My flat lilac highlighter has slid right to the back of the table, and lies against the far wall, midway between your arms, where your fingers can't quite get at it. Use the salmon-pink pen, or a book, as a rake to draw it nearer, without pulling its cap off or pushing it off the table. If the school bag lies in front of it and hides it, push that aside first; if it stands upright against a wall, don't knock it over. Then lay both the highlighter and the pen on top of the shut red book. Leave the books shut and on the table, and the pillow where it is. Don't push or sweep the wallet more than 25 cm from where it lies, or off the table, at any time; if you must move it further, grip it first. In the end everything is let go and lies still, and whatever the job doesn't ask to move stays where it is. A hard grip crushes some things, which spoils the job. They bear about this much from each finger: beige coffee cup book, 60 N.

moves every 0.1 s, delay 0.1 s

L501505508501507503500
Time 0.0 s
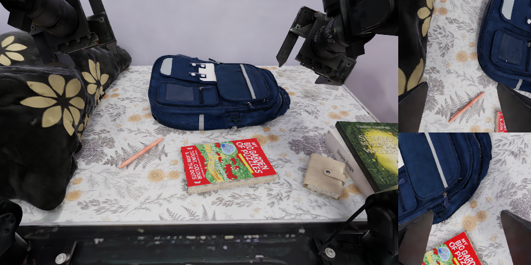C540 R560557376511555583590529468087 L447549374495555583595476522087

L503510517503514506500
L504514525504520508500
L506515531506524509500
L509511533508527509500
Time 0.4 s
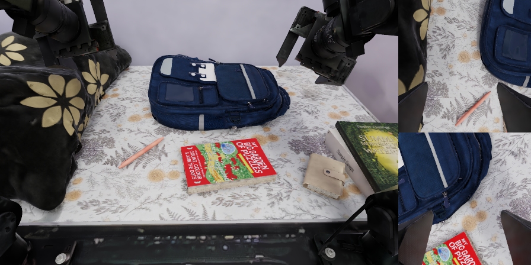C540 R560557376511555583590529468087 L446553377500556583597481513087

L511508533510529509500
L512506533511530509500
L512506533511530509500
L513506532511530509500
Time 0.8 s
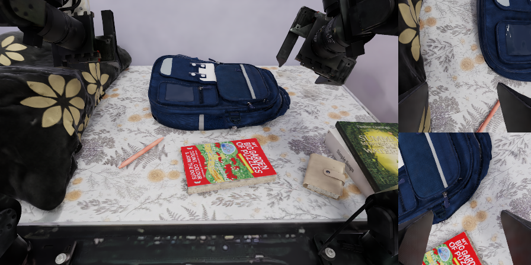C540 R560557376511555583590529468087 L446559384512556582599488493087

L513507532511530509500
L513506531511530509500
L512503532512530508500
L512499533513530508500
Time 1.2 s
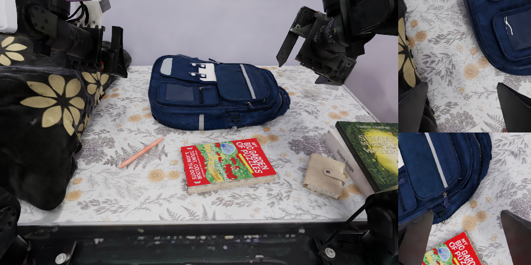C540 R560557376511555583590529468087 L448568392530557577594497466087

L513494535515531507500
L513494535515531507500
L513496533515531507500
L513499531514531508500
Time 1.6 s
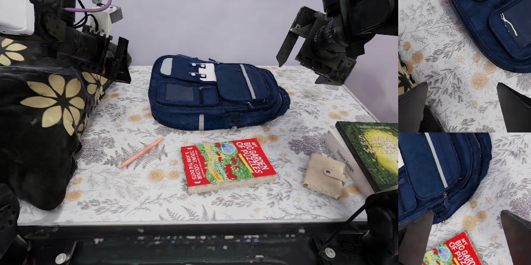C540 R560557376511555583590529468087 L449573401544556570582505444087

L513502530513530508500
L512503528512530508500
L511507525511530508500
L510511521509530508500
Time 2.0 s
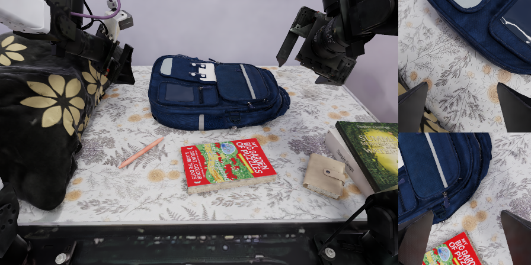C540 R560557376511555583590529468087 L452577410556555561565517426087

L510514519508530508500
L511515517507530508500
L511517515506530507500
L510518512505529507500
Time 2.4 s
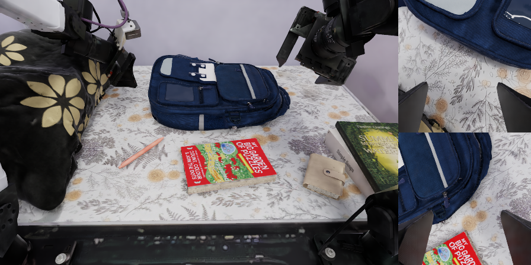C540 R560557376511555583590529468087 L454583418565558549542527413087

L510518508504527506500
L508514502503522504500
L507512498502518502500
L508508497501515500500
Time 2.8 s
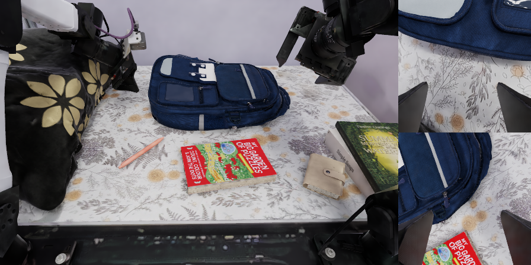C540 R560557376511555583590529468087 L455589422569563537519533408087

L508506499501512499500
L508505499501511499500
L509505498500510498500
L510504499500509498500
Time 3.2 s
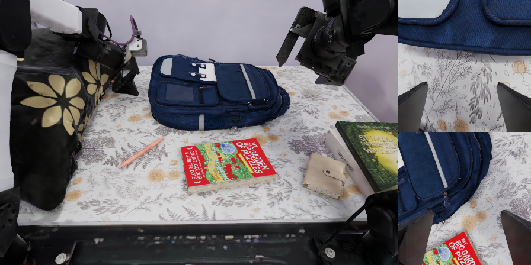C540 R560557376511555583590529468087 L456593423569565532510535407087

L510504499500509498500
L510503498500508497500
L509500497500507497500
L508498497499505496500
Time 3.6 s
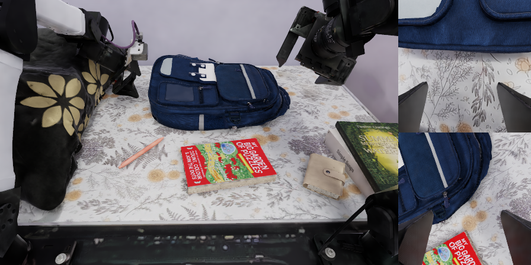C540 R560557376511555583590529468087 L456595424569566529505536407087

L508496497499504496500
L508495498499504495500
L508496497499504495500
L508496497499504495500
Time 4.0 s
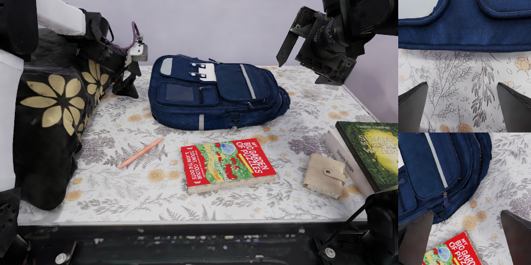C540 R560557376511555583590529468087 L456595424570566528503536407087

L507497497499503496500
L505498497499502497500
L503499498
hold
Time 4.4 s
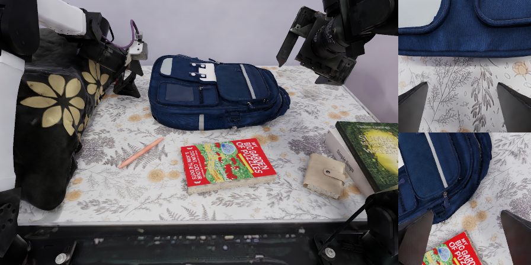C540 R560557376511555583590529468087 L458594423573564526502536407087

hold
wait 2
L509500502
L518499503
L528499504
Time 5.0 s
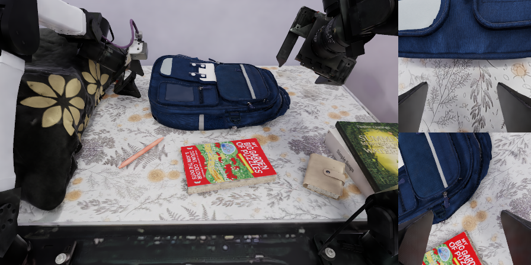C540 R560557376511555583590529468087 L458594423573563525502535407087

L535498505
L539498506501498500500
L539498508501497500500
L542498508501497499500
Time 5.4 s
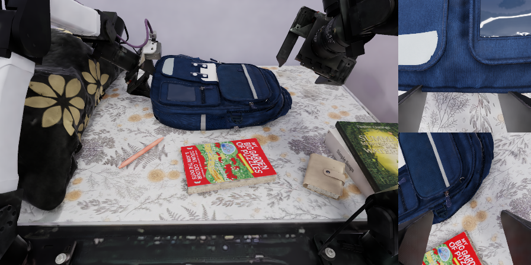C540 R560557376511555583590529468087 L469594423575562522499534406087

L547497508502497498500
L536497506502497498500
L537496506502497498500
L538495508502497498500
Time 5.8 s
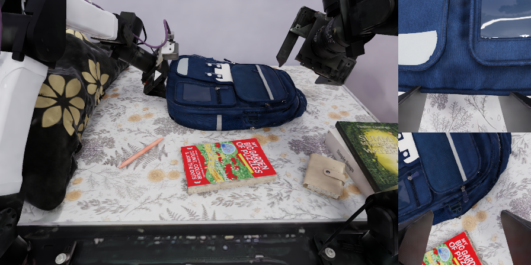C540 R560557376511555583590529468087 L482595423576561521499534406087

L529496510503497499500
L536495509503498498500
L541495507503498498500
L532494508503497498500
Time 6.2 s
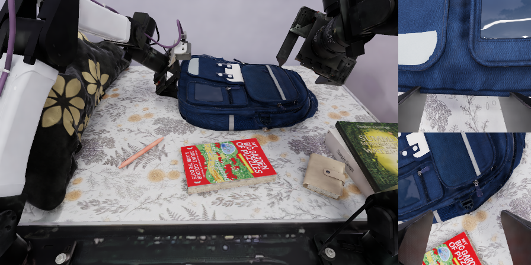C540 R560557376511555583590529468087 L491595423577560520499533406087

L537494507503497498500
L541493507503497498500
L532493510504497498500
L534494509504497498500
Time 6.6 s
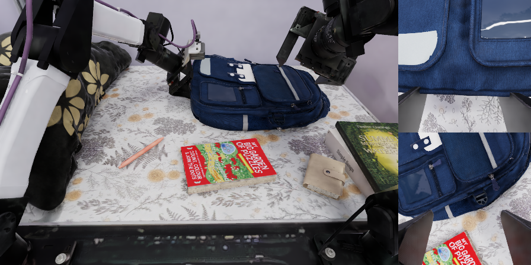C540 R560557376511555583590529468087 L501595424579559520499533405087

L532495507503497498500
L531493509504496498500
L524494508504496498500
L522494507503496499500
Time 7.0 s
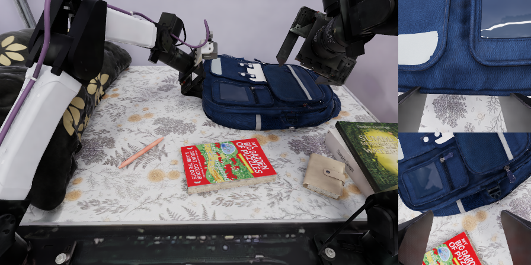C540 R560557376511555583590529468087 L510595424580557519499533406087

L519494508503496499500
L519493509504496499500
L517495506503497499500
L516495506503497499500
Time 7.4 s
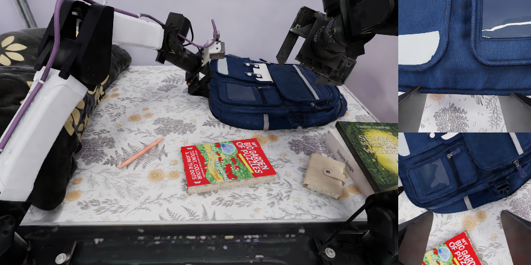C540 R560557376511555583590529468087 L515595425580556519499534406087

L515495506503497499500
L515495506502497499500
L515495505502496499500
L512496505502496500500
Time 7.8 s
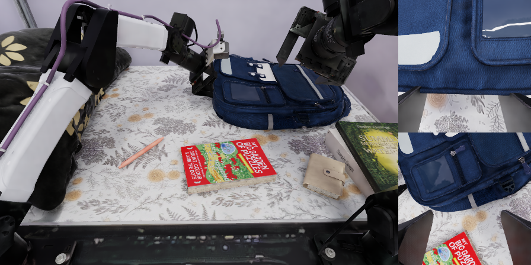C540 R560557376511555583590529468087 L518595425581556519499534406087

L509496504502496500500
L507496505502496500500
L505496505503497500500
L505496505503497500500
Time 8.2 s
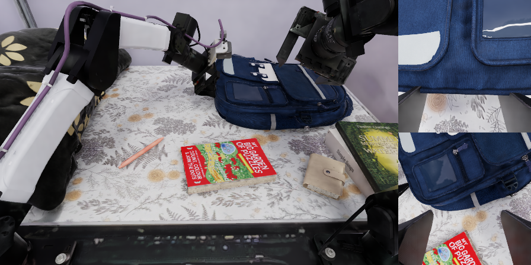C540 R560557376511555583590529468087 L519595425581556519499534406087

L505496505503497500500
L505496505503497500500
L505495505503498499500
L503495504502498499500
L501496504
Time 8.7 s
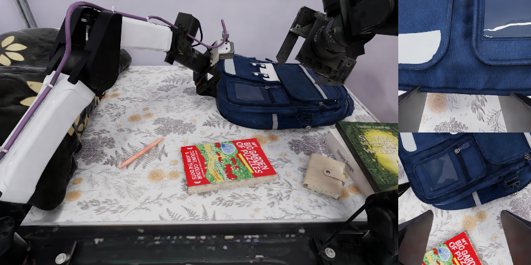C540 R560557376511555583590529468087 L520595425580556522501535406087

L499497503
L499498503
L499498502
L498499501
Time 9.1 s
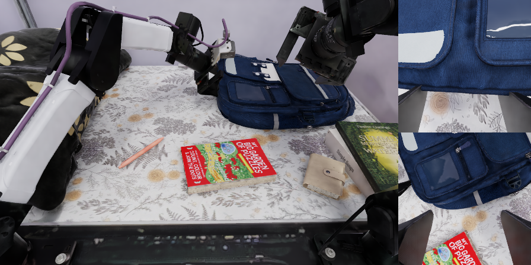C540 R560557376511555583590529468087 L521594426580555523502535407087

L498499501
L499499501
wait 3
L486496494500499499500
L473493487499497499500
L471492484499496499500
L468476481500492497492
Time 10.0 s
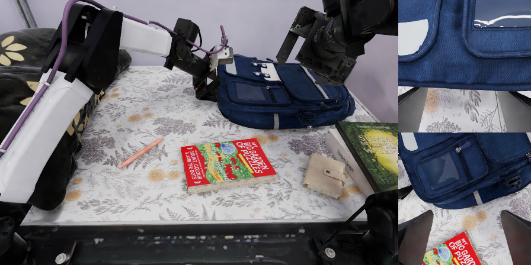C540 R560557376511555583590529468087 L518599422579557522502533405087

L468462482502487494492
L471466481501487495493
L473468480501484494492
L472472480500481494492
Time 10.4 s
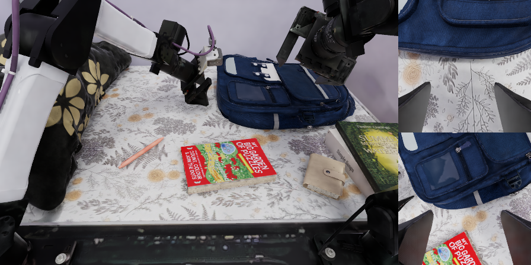C540 R560557376511555583590529468087 L510595414579556527511530405079

L470482476498481495494
L470483474498480495492
L471481475499479494492
L473484475499480495495
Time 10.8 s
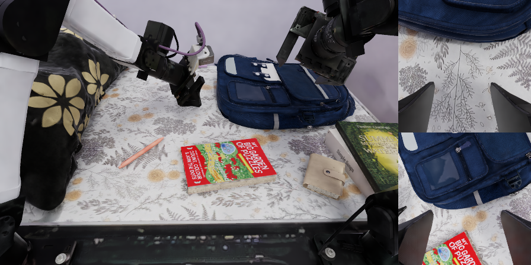C540 R560557376511555583590529468087 L502593406575554538528526407068

L472483474499479494492
L472484473499478494492
L473489472498480495494
L472490470497480495492
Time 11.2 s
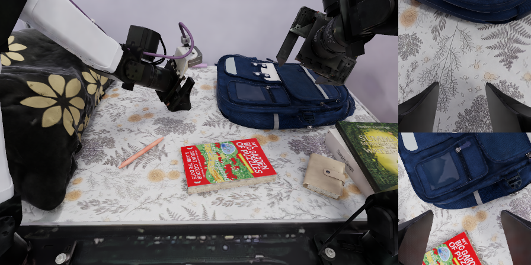C540 R560557376511555583590529468087 L494592396569553550546521414059

L471491470498479495493
L471494471497480495494
L470495469497479495500
L469496470497478495500
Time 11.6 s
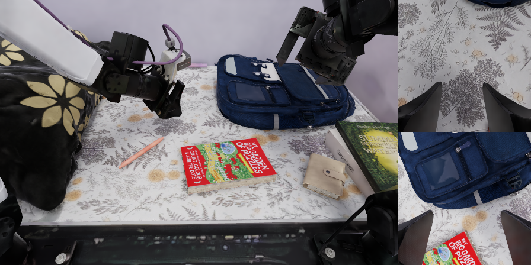C540 R560557376511555583590529468087 L487590386562552559560516422051

L470499471497479496500
L468501469496478496500
L467502468496478496500
L467505469496479496500
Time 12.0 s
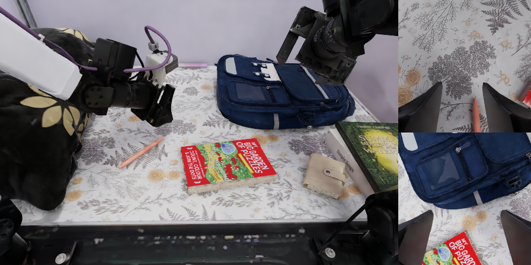C540 R560557376511555583590529468087 L481589377554551567573510433051

L465506468495479496500
L464510467495478497500
L464513467494480498500
L463519464494482500500
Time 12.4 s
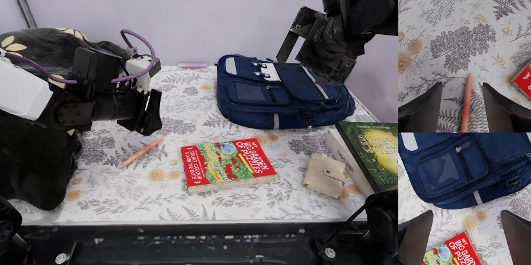C540 R560557376511555583590529468087 L474588367546549574584504446051

L461524464494484501500
L461529463493486502500
L465532468494490503500
L470531475495492504500
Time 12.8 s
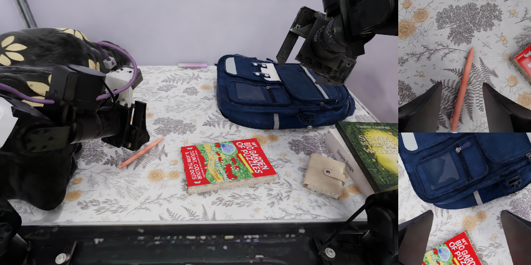C540 R560557376511555583590529468087 L467590358539549578590499456051

L474532479496494505500
L479528483497496504500
L484519488499496503500
L488514494500497502500
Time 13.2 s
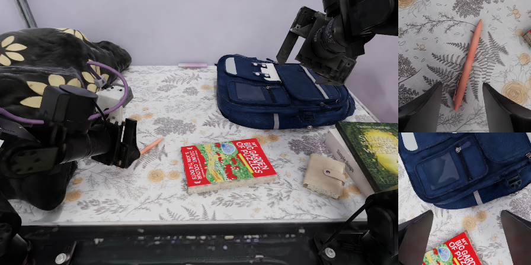C540 R560557376511555583590529468087 L462598352536553577591499458051

L490513496501497502500
L490515496500497502500
L489519495499497503500
L489519495500497503500
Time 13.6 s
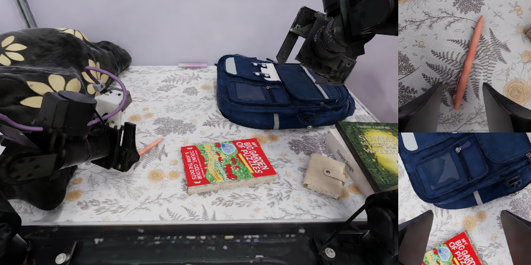C540 R560557376511555583590529468087 L462599351536552577591499459051

L490517496500497502500
L490513496500497502500
L491508497501497502500
L491506497501497502500
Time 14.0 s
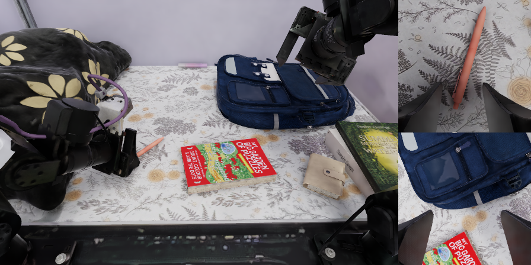C540 R560557376511555583590529468087 L462603351535553577591499459051

L490507496500497503500
L488510495499497503500
L488510494499498504500
L490509495499498503500
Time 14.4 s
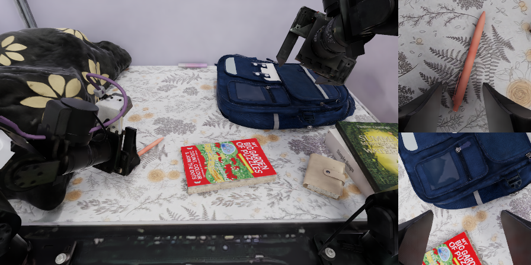C540 R560557376511555583590529468087 L462602351535552578591499460051

L493505497
L496501500
hold
hold
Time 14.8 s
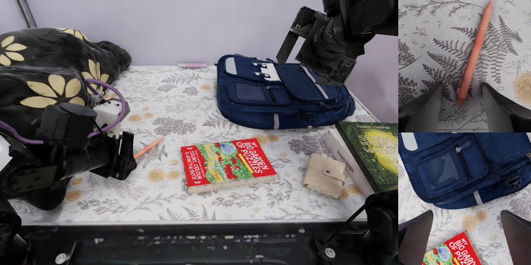C540 R560557376511555583590529468087 L460604350533553578592500461051

hold
L500500499500501501481
L500501499500501501481
L500501500500500500474
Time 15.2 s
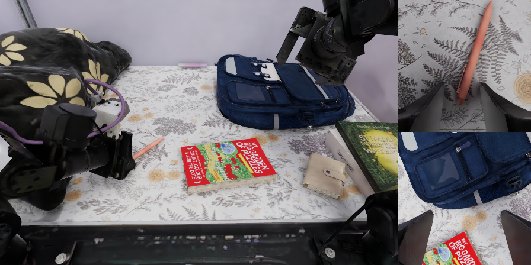C540 R560557376511555583590529468087 L460604350533553578592500461039

L500502500500500501486
L500501500500500501487
hold
L500501500500500500494
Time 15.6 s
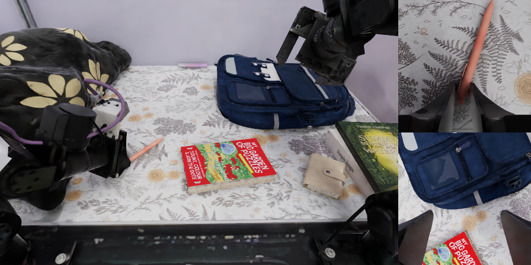C540 R560557376511555583590529468087 L459604350533553578592501461018

hold
L500502500500500500495
hold
L500502499499500500495
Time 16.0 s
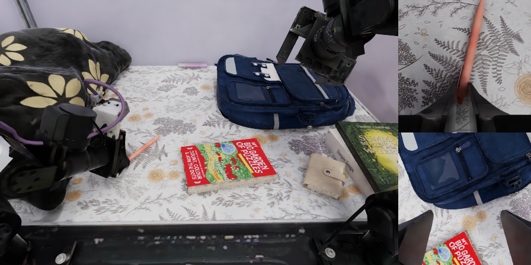C540 R560557376511555583590529468087 L460604350533553579592501461013

L499502499
L499502499499500501490
L499502499499500501491
L500502498499501501492
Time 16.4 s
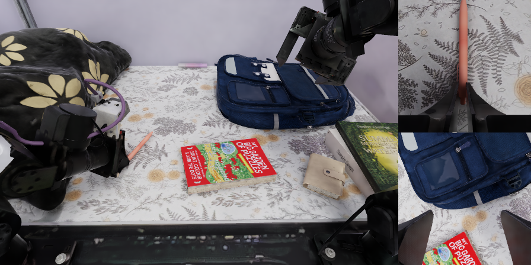C540 R560557376511555583590529468087 L460604350533552579592500462009

L499502499499500501492
L499502499499500500492
L499495499
L500488499
L500478498
L503468500
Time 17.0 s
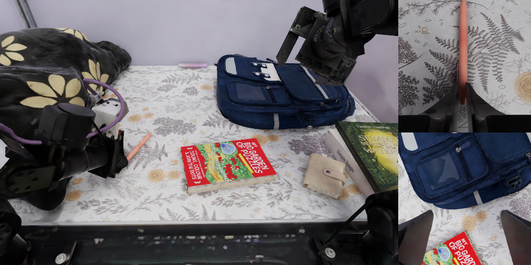C540 R560557376511555583590529468087 L459603349532553578592501462009

L504472503
L503483502
L500497500498501502492
L502498500
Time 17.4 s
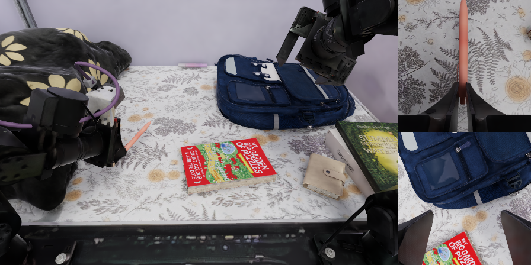C540 R560557376511555583590529468087 L460595350533551580592500462009

L504494502
L506490504
L506489505502501498492
L506489505502501498492
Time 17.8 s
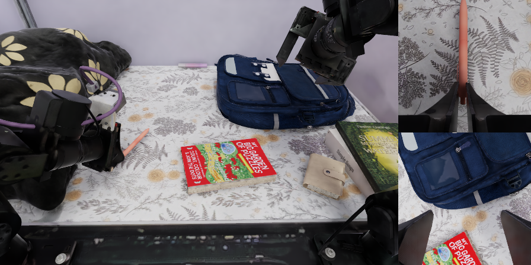C540 R560557376511555583590529468087 L458598349531555577592502461009

L504492504
L502497501
hold
hold
